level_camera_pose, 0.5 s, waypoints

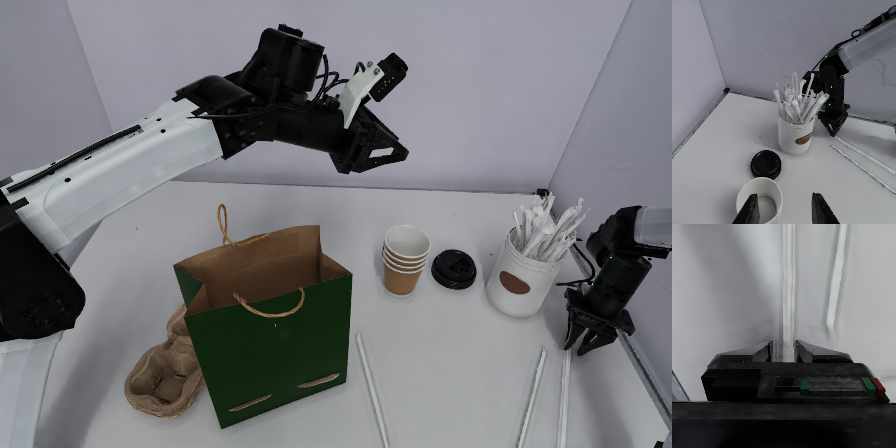R 449 654 429, -19 96 -23, -90 -8 42, 19. L 90 304 514, 90 36 24, 26 0 -97, 31. Camera 676, 2 66 75, 100 -3 0
R612664357481596477410492542019 L523576379590536524526500403031

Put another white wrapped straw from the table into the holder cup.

R612667358482596479410492543020 L523576379590536524526500403032
